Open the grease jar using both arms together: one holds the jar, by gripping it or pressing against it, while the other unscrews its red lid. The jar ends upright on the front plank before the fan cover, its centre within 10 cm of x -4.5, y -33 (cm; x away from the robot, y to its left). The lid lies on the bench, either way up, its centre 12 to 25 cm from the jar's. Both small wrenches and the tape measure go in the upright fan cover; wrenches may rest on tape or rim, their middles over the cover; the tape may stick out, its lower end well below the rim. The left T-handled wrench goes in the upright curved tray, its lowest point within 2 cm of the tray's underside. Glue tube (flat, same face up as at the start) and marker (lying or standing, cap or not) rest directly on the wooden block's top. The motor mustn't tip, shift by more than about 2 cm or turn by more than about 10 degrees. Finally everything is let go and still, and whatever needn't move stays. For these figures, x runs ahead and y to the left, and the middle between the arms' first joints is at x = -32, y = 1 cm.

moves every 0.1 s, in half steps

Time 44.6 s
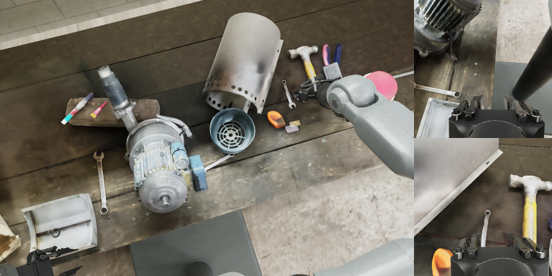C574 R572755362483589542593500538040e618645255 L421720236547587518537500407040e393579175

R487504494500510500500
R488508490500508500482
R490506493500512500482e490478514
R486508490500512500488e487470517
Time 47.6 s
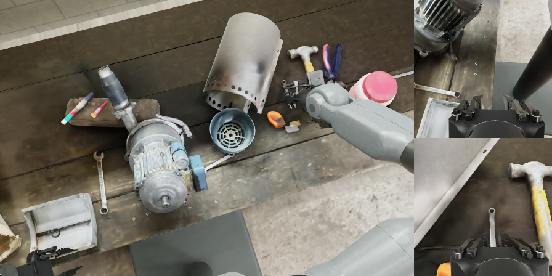C574 R568766363490589544597500523022e608635269 L421720236546587518537500407040e393579175

R500508500
R500508500
R502508501
R502510499
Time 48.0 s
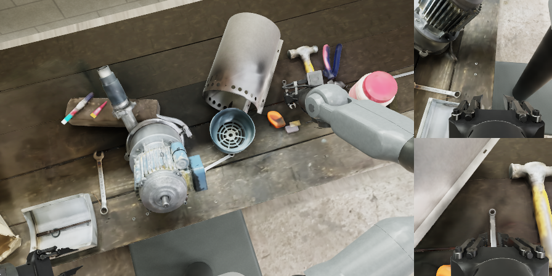C574 R567766364489589545597500523022e607636270 L421720236546587518537500407040e393579175

R503514497
R500500500500500500500
R500500500
hold
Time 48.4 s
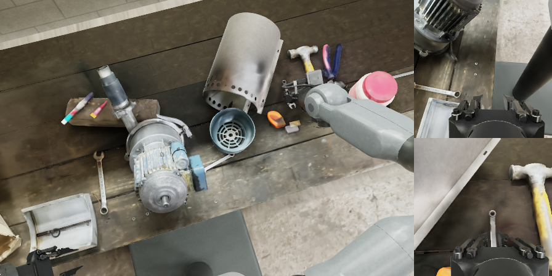C574 R567766364489589545597500523022e607636271 L421720236546587518537500407040e393579175

hold
R501502498
R501504498
R501504498500500500478
R501506498500500500478
R502504499500500500487
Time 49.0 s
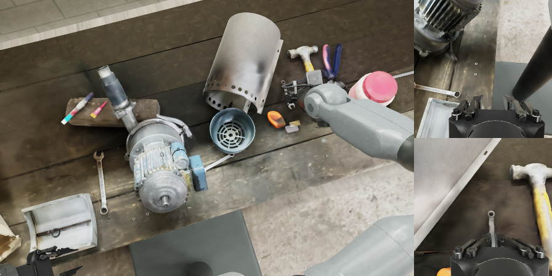C574 R567767364489589545597500523010e607636271 L421720236546587518537500407040e393579175

R502502499500500500491
R502502499500500500491
R502502499500500500491
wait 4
R505486489493486496491
R508470477485472494491
R509456482487468494491
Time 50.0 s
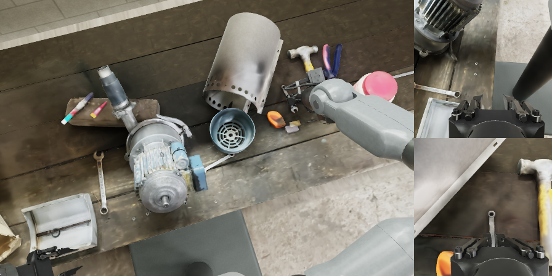C574 R568765359486592536593500537010e607633270 L421720236546587518537500407040e393579175

R505450491491468493491
R502454486491466493491e471440508
R499458483491464493491e461434514
R505462483494462490491
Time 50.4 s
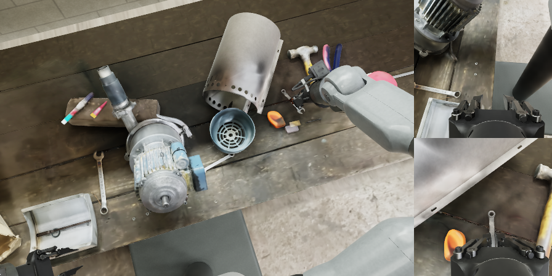C574 R568758354482595524581500559010e603624270 L421720236546587518537500407040e393579175

R499464481496464493491
R494470478498464493491
R490472476498462493491
R486474469497462495491
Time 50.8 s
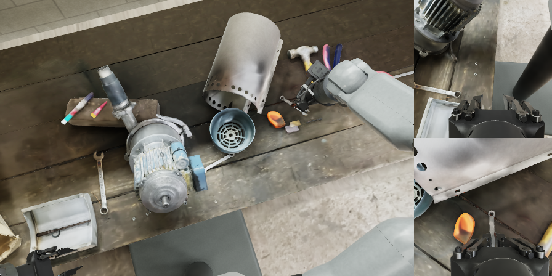C574 R567753348481597516562499579010e600618269 L421720236546587518537500407040e393579175

R488472470497462495491
R483470466497462495491
R478470467498464493491e502484486
R466468459496464491491e505486483
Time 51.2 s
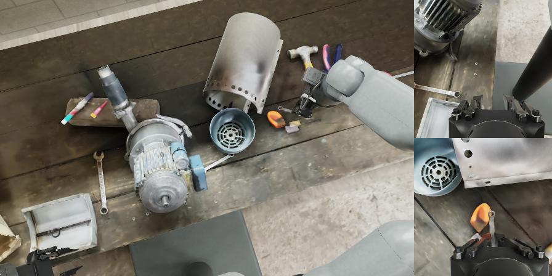C574 R565749340483598508539499592010e598613268 L421720236546587518537500407040e393579175

R450464455497464495491
R462474473499478498491
R463476477499486496491
R451474468500484494491e496486491
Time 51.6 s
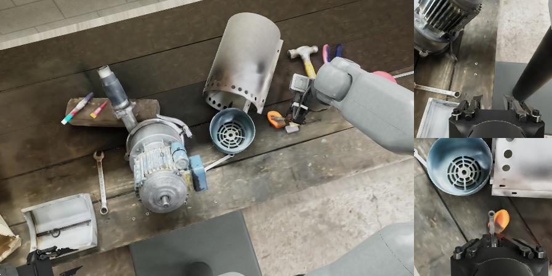C574 R558744332486599503524500597010e597609266 L421720236546587518537500407040e393579175

R436468461500480494491e493480490
R453478476501488498491
R453482483501492498491
R439482481501492496491
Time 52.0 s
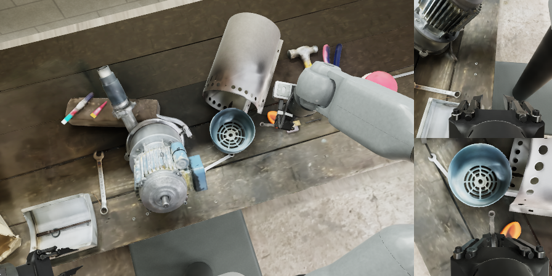C574 R548741327489599502517500599010e595606266 L421720236546587518537500407040e393579175

R424480475501488496491
R449488482501490498491
R448494494e449470519
R435498501e434468529
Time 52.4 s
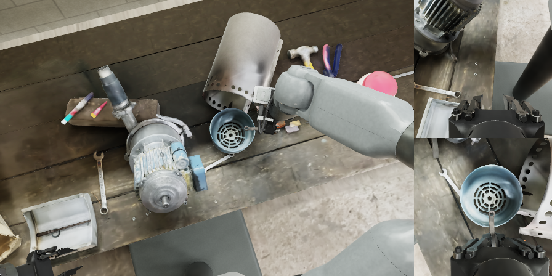C574 R536739324489599501514500599010e588602269 L421720236546587518537500407040e393579175

R427498500
R451498499
R449502502499498502491e445480520
R436506507501502504491e430480526
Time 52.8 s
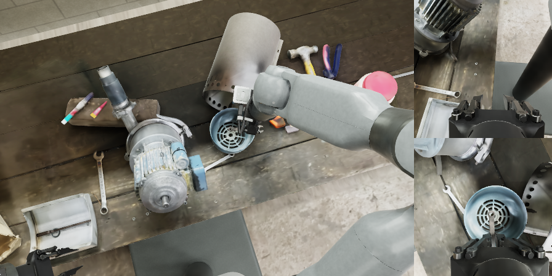C574 R525739324487599501514501599010e578599274 L421720236546587518537500407040e393579175

R454504510
R471510506
R477518508e458496517
R484542506e455506529
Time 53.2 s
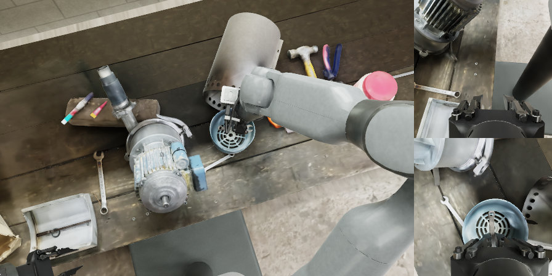C574 R518743326487599502514500599010e570599278 L421720236546587518537500407040e393579175

R496558505
R500544500
R496536501
R494534507
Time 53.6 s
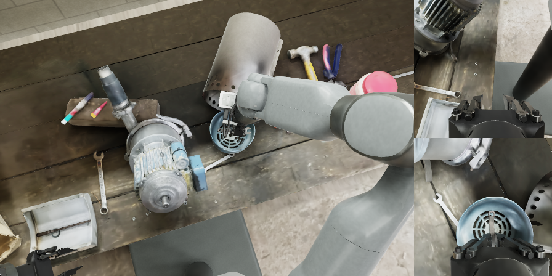C574 R519752326488599502514500599010e566603283 L421720236546587518537500407040e393579175

R498534501e480516519
R495528503e479510515
R499522504
R497518503
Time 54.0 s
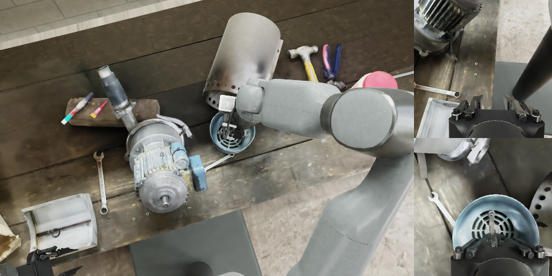C574 R519758326488599501514500599010e563606286 L421720236546587518537500407040e393579175

R497512503
R495510503
R495510505
R495510505
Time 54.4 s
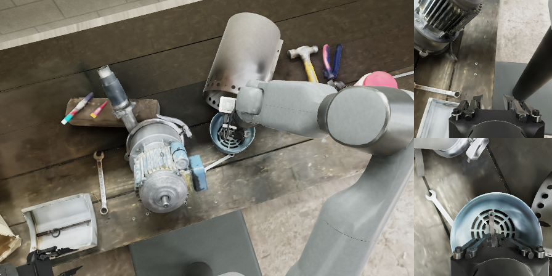C574 R519760326488599501514500599010e563607287 L421720236546587518537500407040e393579175

R495510505
R495504505501500502514
R493500502501500502513
R495498503502500501510
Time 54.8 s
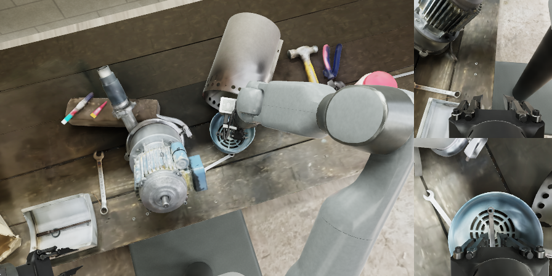C574 R519762327488599502514500599020e563608288 L421720236546587518537500407040e393579175

R495496503
R494496500
R494498500
R496498499
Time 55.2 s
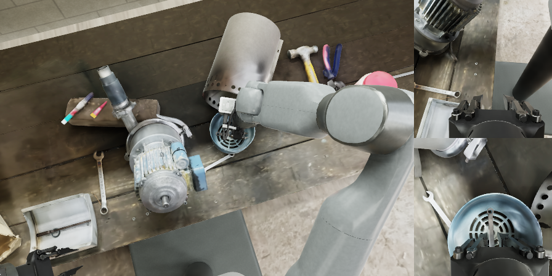C574 R519762327487599502514500599021e563608287 L421720236546587518537500407040e393579175

hold
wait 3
R501452498499494502500
R502404494498488506500
R497408495504486507500
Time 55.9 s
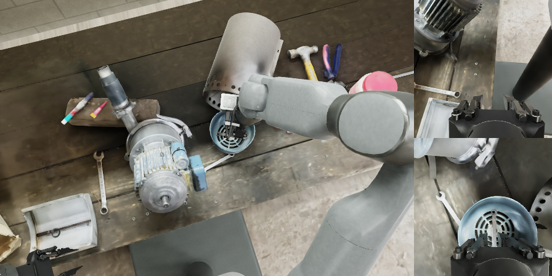C574 R518751325485599500508501600021e565602282 L421720236546587518537500407040e393579175

R496436486504486509500
R492464460501480511500
R490474454503474513500
R486486440500468516500e556502470
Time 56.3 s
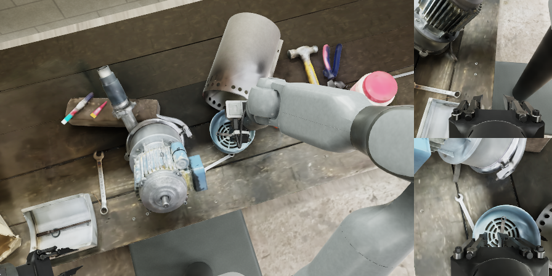C574 R516743318478597499490499599021e572597275 L421720236546587518537500407040e393579175

R485490436499468518500e561510474
R479498436499468518500
R478504438501468517500
R473524449500470515500
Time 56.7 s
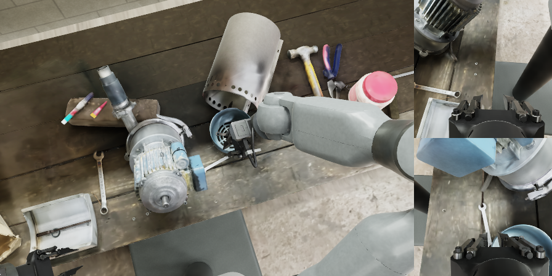C574 R511743306467594493467495594021e580599272 L421720236546587518537500407040e393579175

R470540460498474514500e522544527
R482532476498484508500e519540522
R484530489498494506500
R482532497501494504500
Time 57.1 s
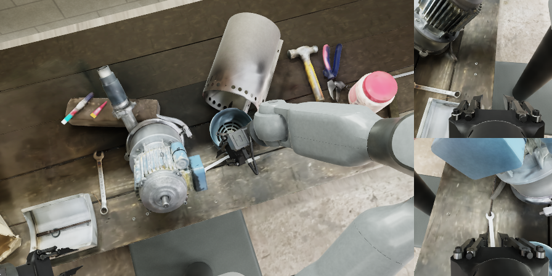C574 R507749302463592489457493590021e582606277 L421720236546587518537500407040e393579175

R487534494499494504500
R488528497499494504500
R492522500
R494518498500496500500
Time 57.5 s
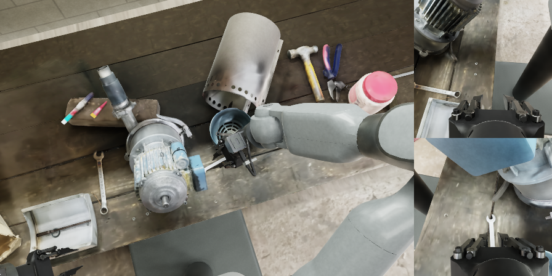C574 R505754301461591488454492588021e580610281 L421720236546587518537500407040e393579175

R494514498
R494512500499498502500
R494512500
R496514501501498502500
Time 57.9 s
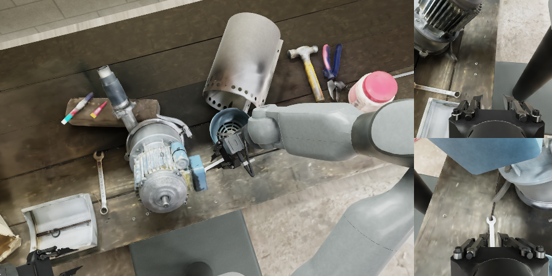C574 R503757301461591487453492588021e579611283 L421720236546587518537500407040e393579175

R496512499
R498508499
hold
hold
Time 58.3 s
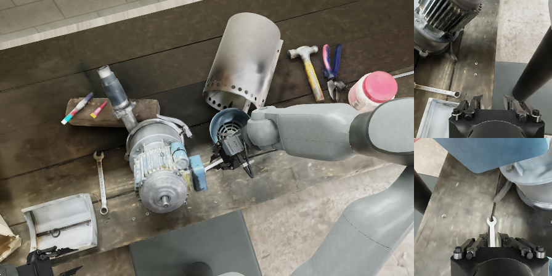C574 R503758301460591487452491587021e578612283 L421720236546587518537500407040e393579175

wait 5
R498504499501498498500
R498508499
R496512501
R498510499
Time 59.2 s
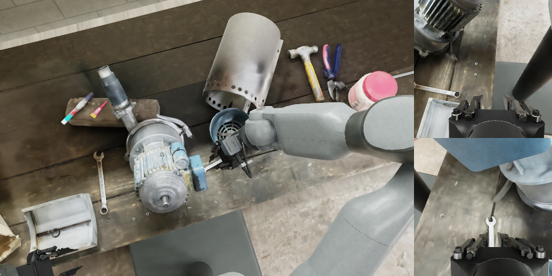C574 R502759301461591487451491587021e577613285 L421720236546587518537500407040e393579175

R498510499501498498500
R498510499
R496512501501498496500
R498510499
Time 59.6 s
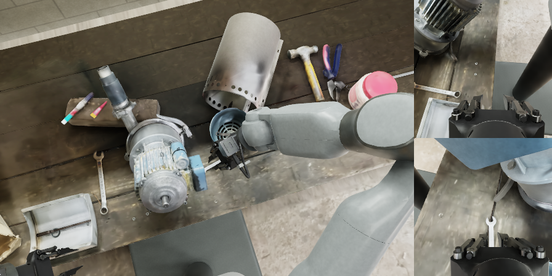C574 R501761301462592487450491586021e575614286 L421720236546587518537500407040e393579175

R498508499
R500510500
R498512501501500498500
R498510499
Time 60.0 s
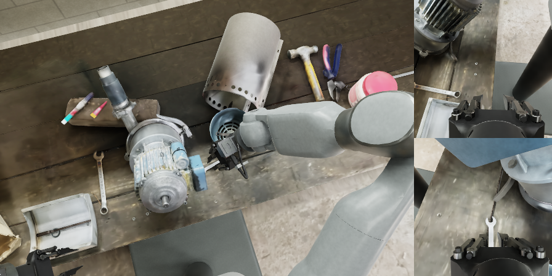C574 R501763301463592487450491586021e574615287 L421720236546587518537500407040e393579175

R498510499
R500512500
R502512501
R502508501
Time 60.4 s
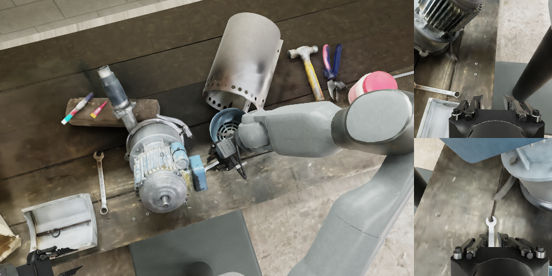C574 R501765301463592487450492586021e573616289 L421720236546587518537500407040e393579175

R502508501
R500508500
R501508498
R500506500
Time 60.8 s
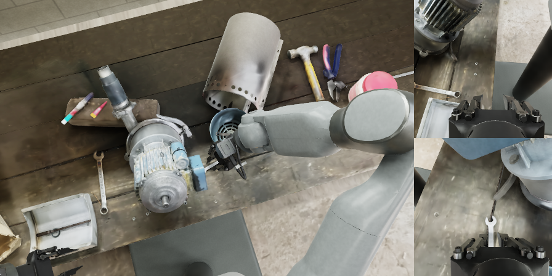C574 R500766301463592488450491586021e572617289 L421720236546587518537500407040e393579175

R502510499
R500500500
R500500500500500500500
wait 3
R502504499
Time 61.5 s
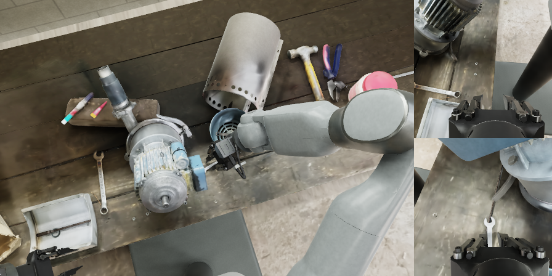C574 R500766301462592488450491586021e572617289 L421720236546587518537500407040e393579175

R502504499500500500479
R502506499500500500479
R502504501500500500487
R502502501500500500490
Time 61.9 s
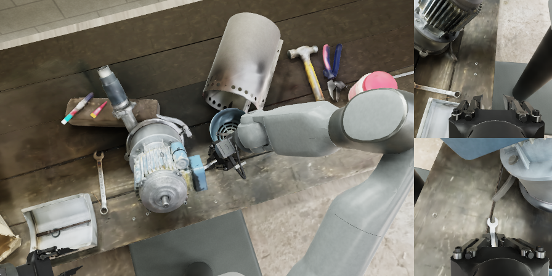C574 R499766301462592488449491586011e573617289 L421720236546587518537500407040e393579175

R502502501500500500490
R502502501500500500490
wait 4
R507490490501516498490
R514478481501532498490
R515454477502526494490
R514438487503516488490
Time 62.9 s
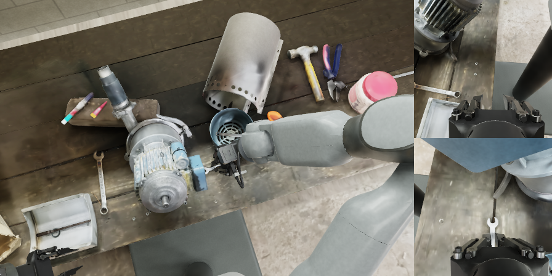C574 R503761299465594495465492593011e577612284 L421720236546587518537500407040e393579175

R513416504507510481490
R520406512509506474490
R514418533511502474490
R511440549511500476490
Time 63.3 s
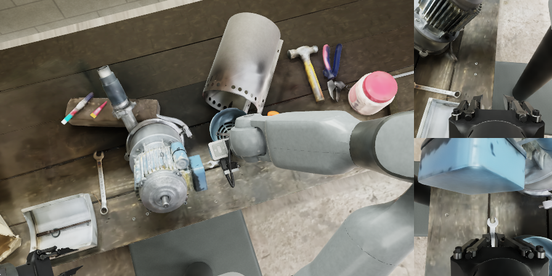C574 R508746302482598501469493595011e572599276 L421720236546587518537500407040e393579175

R513464564510502478490
R512474574510502478490
R514480575508504477490
R507488548506502485490
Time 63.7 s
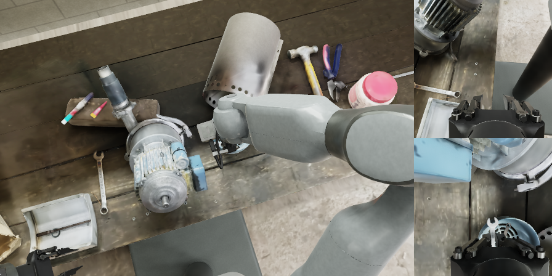C574 R511742315497600507470492595011e561594277 L421720236546587518537500407040e393579175

R506492545506500487490
R512494553505502483490e429490509
R507502550504502485490e431494510
R504512530503500490490
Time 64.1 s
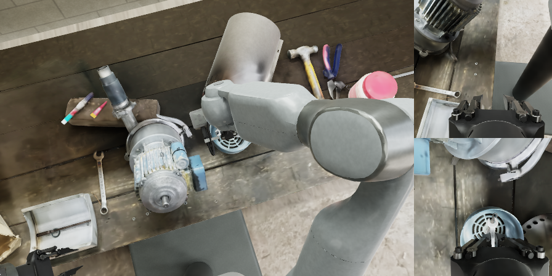C574 R513741324506599510470492595011e551594279 L421720236546587518537500407040e393579175

R505534512
R504550507501502496490
R504536501e476518520
R499534498
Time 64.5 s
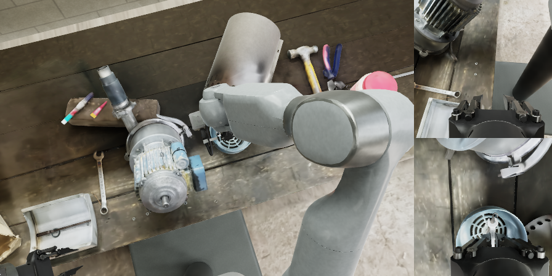C574 R514749326508599510471492595011e547598283 L421720236546587518537500407040e393579175

R499534502
R501538496
R499530498
R499524498
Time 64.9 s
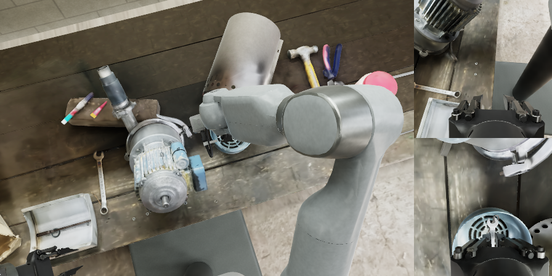C574 R514755326509599511471492595011e546602287 L421720236546587518537500407040e393579175

R498520499
R496516499
R496512499
R496512499
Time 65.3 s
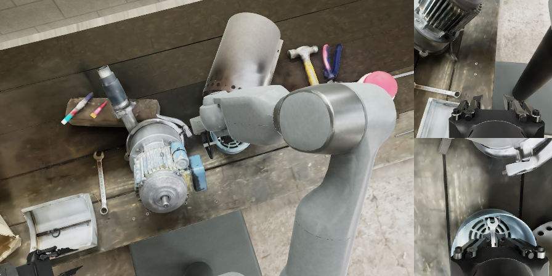C574 R514759326509599510471493595011e545604288 L421720236546587518537500407040e393579175

R496512499
R496512499
R496506499
R496502501499498502514
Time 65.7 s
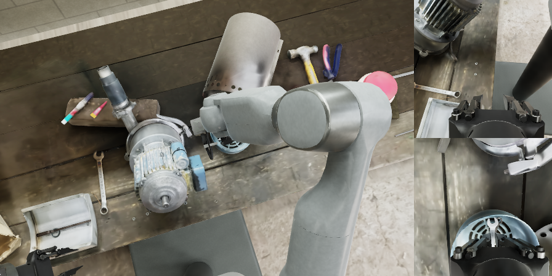C574 R514761326509599510471493595011e544605289 L421720236546587518537500407040e393579175

R496498501499498502512
R498498501500500500509
hold
hold
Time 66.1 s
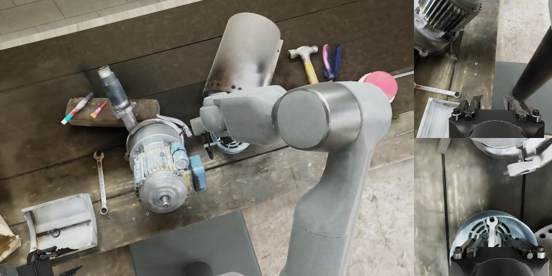C574 R514761326508599510471493595021e546604288 L421720236546587518537500407040e393579175

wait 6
R503452497496502507500
R507404491492506514500
R516408500496510513500
R521438500499510510500
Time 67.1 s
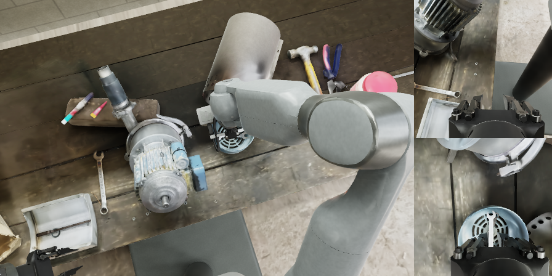C574 R515746325502600506475494597021e554597281 L421720236546587518537500407040e393579175

R534466489496512507500
R544478485496516507500
R559488483496522507500
R568494480493526509500
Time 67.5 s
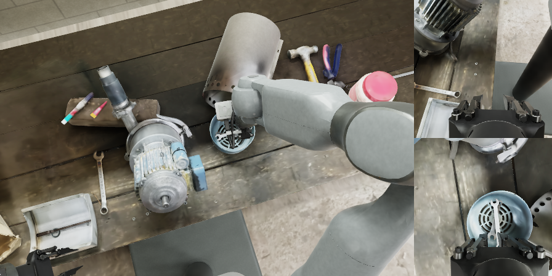C574 R525742322498600503488496599021e564594275 L421720236546587518537500407040e393579175

R569496482494526507500
R569500490496528507507
R571504497497532510507
R556506499498526508506e571522476
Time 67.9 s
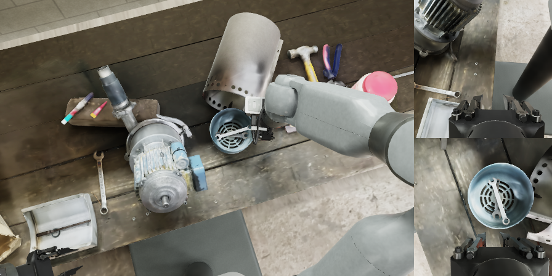C574 R538742321494600502507499600027e576595270 L421720236546587518537500407040e393579175

R553508513500526508512e575530477
R556512524503532513511
R545512517502524509507
R543514518502524509514
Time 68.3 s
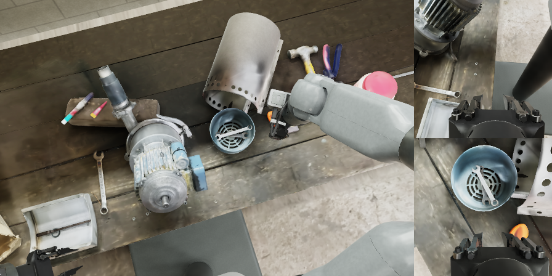C574 R548744324488599504525499597039e588601266 L421720236546587518537500407040e393579175

R546514528501528511512e559540483
R544516523502524507509e554540484
R529516523502522507510
R523516523500522506508
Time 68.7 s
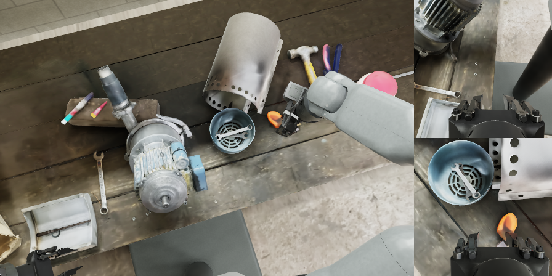C574 R555746330484598508541499591053e596606264 L421720236546587518537500407040e393579175

R525518522499522504505
R518516511499514502500
R509514511500512500500
R505514512500512500500
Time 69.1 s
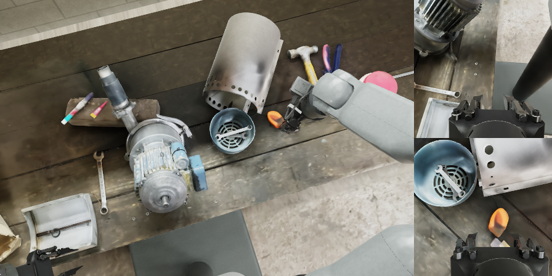C574 R558748333484598510551500586056e598609265 L421720236546587518537500407040e393579175

R501514511500510500500
R502514507498510499500
R502512507498510499500
R502512507499510498500
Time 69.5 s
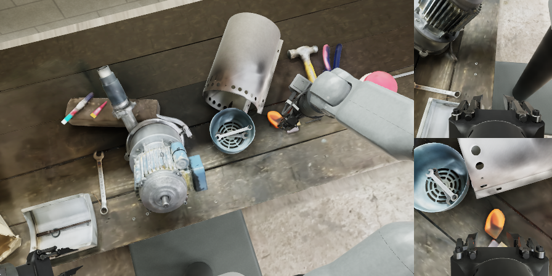C574 R558750335485598510557500582056e598611267 L421720236546587518537500407040e393579175

R502512507499508498500
R501510504500506500500
R503506503e487492509
R501504498e486490506
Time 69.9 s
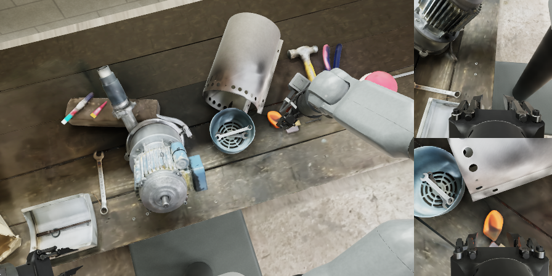C574 R558751336486598511560500580056e597612268 L421720236546587518537500407040e393579175

R505504497
hold
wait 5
R494516507508506508500
R490530512517514519500
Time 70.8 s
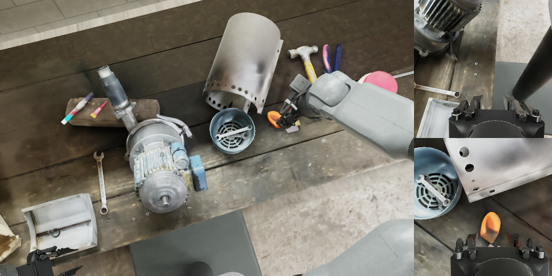C574 R558753338483597516562498578056e598613268 L421720236546587518537500407040e393579175

R488540505518520524500
R487538503514518523500
R487524501508512515500
R494520500507508510500e544554471
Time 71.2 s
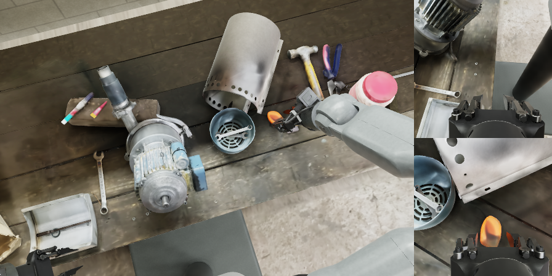C574 R557760339474592528570498571056e608623262 L421720236546587518537500407040e393579175

R493518502507506510500e544558469
R492518500506508510500
R491512502504506507500
R491510502504504507500
